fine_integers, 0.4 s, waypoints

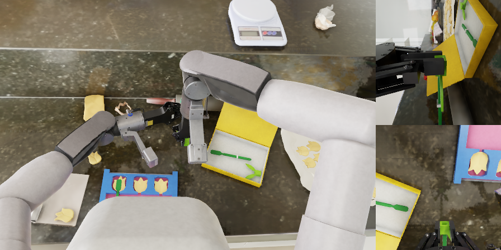R 447 -82 95, -1 0 -100, 0 100 0, 15. L 572 -87 86, 31 -95 0, -1 0 -100, 2. Camera -7 11 846, 56 -11 -82, -6 -99 9
44677,-8199,9482,2,-31341,-8,1454,57215,-8662,8575,-3335,20547,-20525,159

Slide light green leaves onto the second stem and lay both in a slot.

45573,-8134,9495,11,-31332,21,0,57217,-8655,8591,-3329,20541,-20519,0
